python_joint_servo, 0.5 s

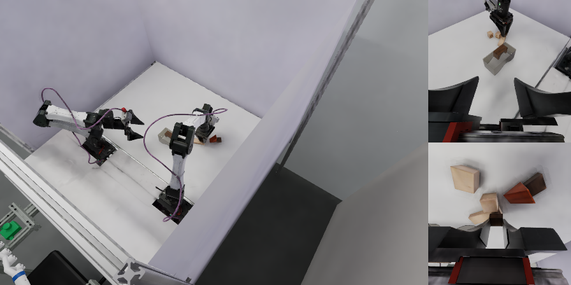R joints 17 123 93 -52 2 13, 386 -184 39, 14 0 -99, 7 -100 1, 29. L joints -55 36 14 6 -7 -2, 180 89 156, 65 -71 -26, -73 -68 1, 90. Camera -210 -711 1301, 42 31 -85, 59 -81 0
right.servo_j([0.300, 2.141, 1.618, -0.911, 0.039, 0.235])
right.gripper.move(0.029)
left.servo_j([-0.958, 0.630, 0.251, 0.111, -0.123, -0.042])
left.gripper.move(0.090)

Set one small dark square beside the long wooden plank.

right.servo_j([0.242, 1.896, 1.302, -0.827, -0.028, -0.200])
right.gripper.move(0.023)
left.gripper.move(0.091)
